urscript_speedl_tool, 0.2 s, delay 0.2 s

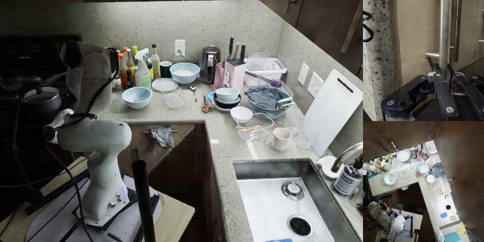R -578 1009 1133, 11 71 69, 2 69 -72, 13. Camera 919, 0 61 79, 100 0 0

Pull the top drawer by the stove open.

speedl(in_tool([0.009, 0.120, -0.077, -0.34, 0.00, -0.04]), a=5)
rq_move(255)
